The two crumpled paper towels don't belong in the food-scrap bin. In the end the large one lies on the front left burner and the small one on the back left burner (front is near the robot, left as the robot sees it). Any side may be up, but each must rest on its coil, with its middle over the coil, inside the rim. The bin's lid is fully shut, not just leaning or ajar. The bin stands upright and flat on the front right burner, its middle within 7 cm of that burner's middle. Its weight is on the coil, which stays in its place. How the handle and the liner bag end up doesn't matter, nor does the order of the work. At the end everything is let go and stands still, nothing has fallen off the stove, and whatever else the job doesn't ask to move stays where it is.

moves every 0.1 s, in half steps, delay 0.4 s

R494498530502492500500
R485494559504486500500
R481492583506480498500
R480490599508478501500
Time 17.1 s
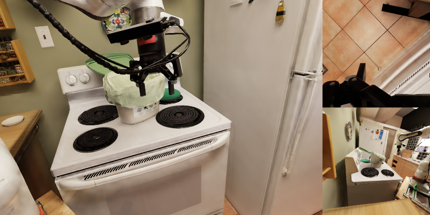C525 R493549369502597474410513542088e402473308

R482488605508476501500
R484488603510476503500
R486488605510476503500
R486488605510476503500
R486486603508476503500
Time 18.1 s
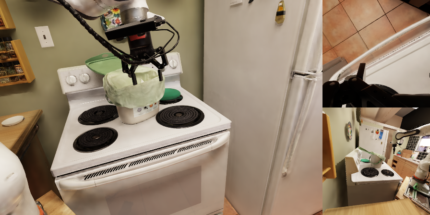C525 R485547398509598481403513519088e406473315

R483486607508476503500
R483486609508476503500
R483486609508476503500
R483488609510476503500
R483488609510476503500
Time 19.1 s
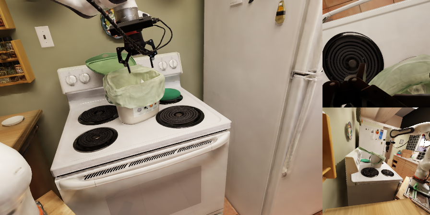C525 R477544433514599493401513491088e413474330

R489488583508482505500
R492488574506484504500
R493490564506486502500
R491488559506486502500
R490490553506488502500
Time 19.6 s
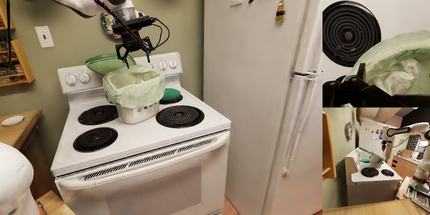C525 R473543448515599498403514479088e416476338

R492490548506490502500
R495490542504492504500
R497490540504492504500
R495492538504492504500
R493492534504492504500
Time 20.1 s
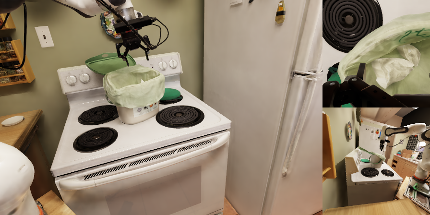C525 R471542458515599501405514472088e418478344

R491492531504492504500
R494492526504494504500
R494492520
R497494516
R497494514
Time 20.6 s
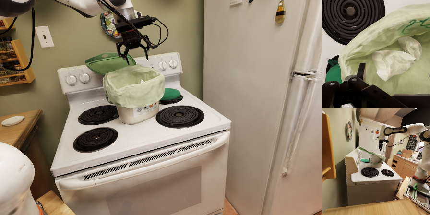C525 R471541462515599503406515468088e419479347

R497494514
R497494512
R497494510
R500496506
hold
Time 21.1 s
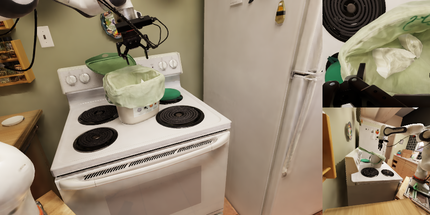C525 R471541463514599503406515468088e419480348

hold
hold
R500500496
R500500496
R500500496
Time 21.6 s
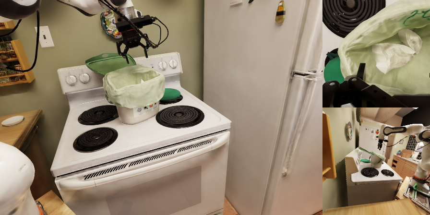C525 R470540465513599505407514467088e420480349

hold
hold
hold
hold
R495522518500506500500
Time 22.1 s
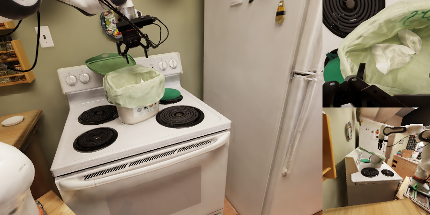C525 R470541465513599504407513467088e420480349

R489546535500512500500
R484566555500518500500
R488556551500516498500
R489562557502516496500
R495564558502518494500
R498564556503520492500
R502574550503516492500
R509582543503510492500
R514584531503506492500
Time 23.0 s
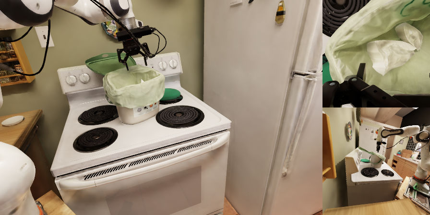C525 R467552471510599502404510474088e422484355

R518582522503506492500
R515566511503506490500
R516550503503504490500
R514538499503504490500
R512530499503504490500
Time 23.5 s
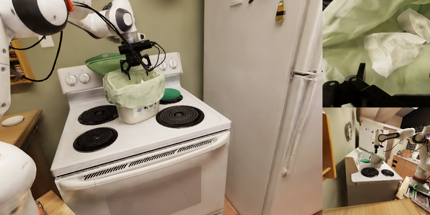C525 R467565477509600502403510478088e424488361

R510520497503504492460
R510514499503504492460
R508508499503504492460
R508506499503504492460
R506506498503504492460
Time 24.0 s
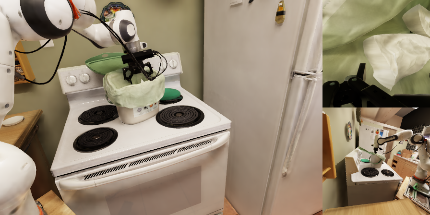C525 R468575479510600502403510479086e425490364

R506506498503504492460
R506504498501502492460
R502502496500502494460
R500498496500500496460
R500496496500500498460
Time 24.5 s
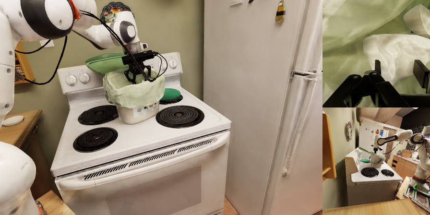C525 R469575479511599502403511480044e425490364

R500494496
R500494496
R500496496
R498498498
R493462491
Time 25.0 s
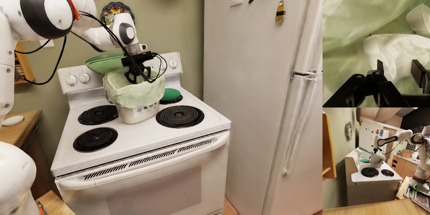C525 R469576479513599502403513480044e425490364

R487426487
R484394477
R480372470
R479362464
R477360460
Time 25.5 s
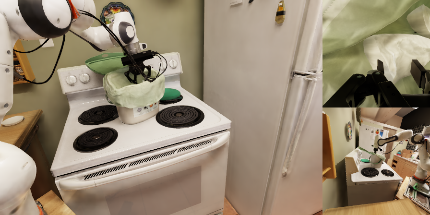C525 R469573478514599503403514480043e424488362

R473362456
R472366454498496506490
R466370449498496506490
R462374443497494508490
R467414461497494508490
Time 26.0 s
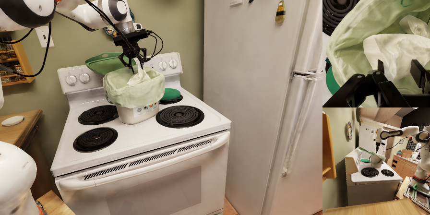C525 R467548471516599503403517482043e420483354

R476454480497494508490
R482488499497494508490
R485506507497494510490
R487510509495494510490
R487510509495494510490
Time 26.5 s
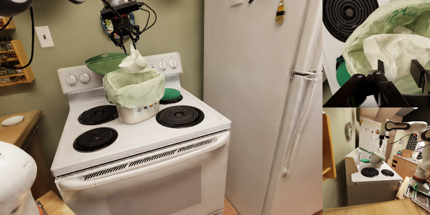C525 R464527462518598503403518483042e417479346

R491506511497494508490
R495500512500496506490
R499496510
R502494506
R502496502
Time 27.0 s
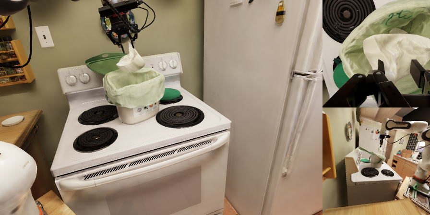C525 R462527461515599502403515481042e417479346

hold
hold
hold
hold
R476500480496498494490
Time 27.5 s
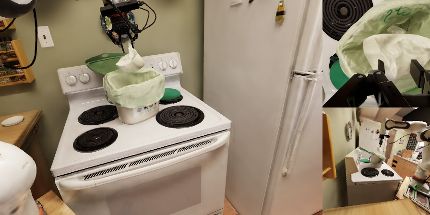C525 R462526462513599502403513480042e418479348

R453500462491496489490
R432498444487496483490
R444498445489498483490
R443496437491500481490
R441496429490500479490
R436498423488500477490
R451500436492502479490
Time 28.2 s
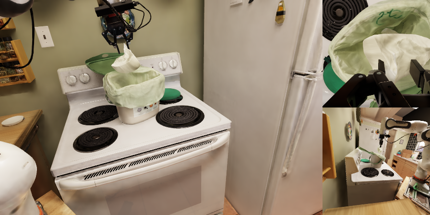C525 R454527460515599498404514476041e415478346

R449500434492500477490
R449500430492500477490
R442500425490500475490
R455500438494502479490
R453500436492500477490
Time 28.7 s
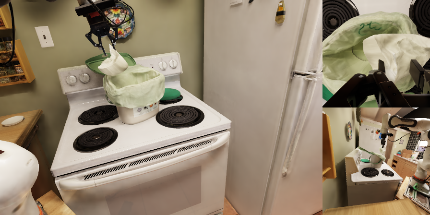C525 R441526452522597492406519471041e410476339

R451502434492500475490
R443504429490498473490
R458504443494500477490
R459512441492500475490
R459518439490498473490
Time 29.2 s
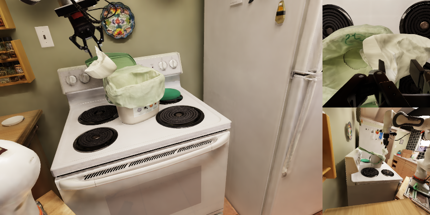C525 R430526442531594486409525467040e406474334

R451526434488496471490
R464522449492498473490
R470534451492496471490
R476546454489496467490
R480550454487496467490
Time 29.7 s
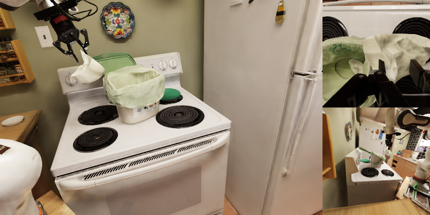C525 R418528433540589479413530461040e403474330

R483566463485494465490
R488578473485492463490
R495580482485492465490
R503586490485492467490
R510590497485492467490
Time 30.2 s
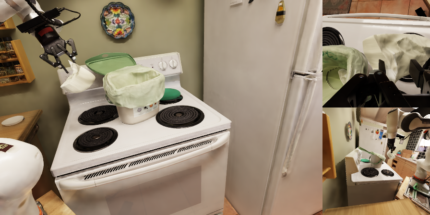C525 R409536426553580472420537453040e401474331

R514592501487492467490
R514568501492494473490
R514568503492494473490
R516570505492494473490
R516578505490492471490
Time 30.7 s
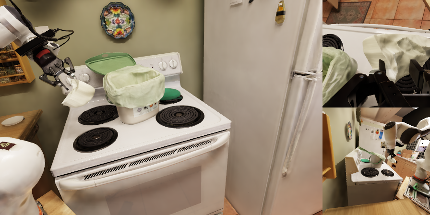C525 R408553423567566466429542443039e400476339

R514564505494492475490
R511570507492492473490
R513572507492490473490
R513580509490490471490
R509562509494492475490
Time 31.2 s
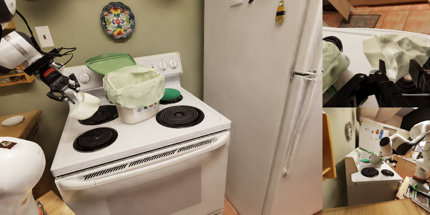C525 R410567424575555462436544437039e401481351

R509564509494492473490
R509562511494490473490
R509554513498492478490
R507548515501494484490
R505538514505496488490
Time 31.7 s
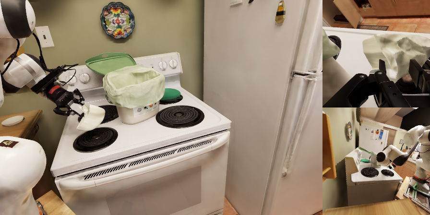C525 R411581424581543461443544430039e400487363

R505530514507496491490
R505516512509496491540
R503508512509496491540
R503502512509494491540
R503498512509494493534
